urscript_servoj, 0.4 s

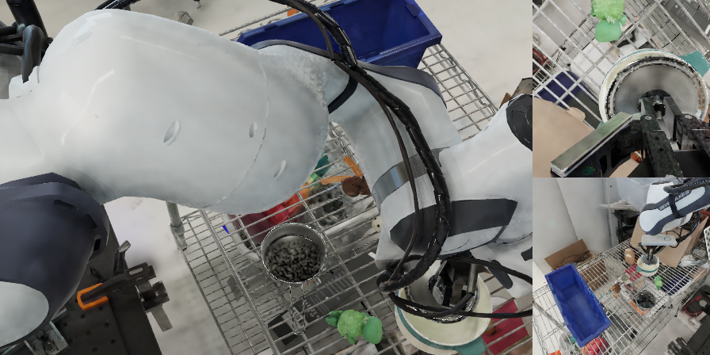R joints 2 45 -7 -88 7 132 31, 704 -39 113, -1 2 -100, 62 79 1, 16. Camera 365 -259 904, 20 49 -85, 92 -39 0
servoj([0.0408, 0.7872, -0.1227, -1.5362, 0.1289, 2.2952, 0.5331])
rq_move(208)

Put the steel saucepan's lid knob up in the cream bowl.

servoj([0.0389, 0.8406, -0.1298, -1.4704, 0.1192, 2.2908, 0.5391])
rq_move(255)
